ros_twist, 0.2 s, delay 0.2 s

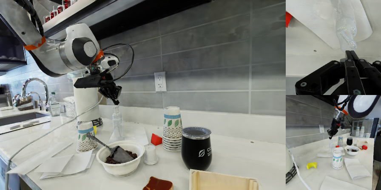R 505 235 189, 48 12 -87, -24 97 0, 0. Camera 136 -324 281, 70 71 -10, 71 -70 -7

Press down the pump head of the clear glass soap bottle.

twist: {linear: {x: -0.021, y: -0.007, z: 0.113}, angular: {x: 0.00, y: -0.02, z: -0.01}}
gripper: {position: 0.044}
